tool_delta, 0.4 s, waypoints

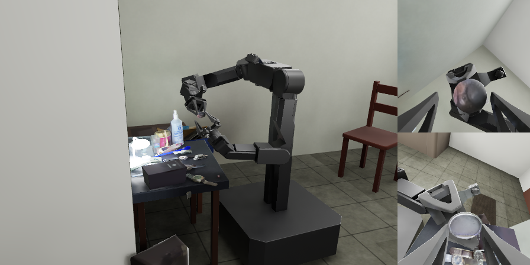R 8 528 1721, 30 46 -84, -83 -30 -46, 43. L 14 544 1705, -58 -68 45, 73 -67 -8, 69. Camera 832, 0 34 94, 100 0 0

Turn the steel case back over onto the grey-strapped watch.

R500500500500500500497 L501505504499500501501
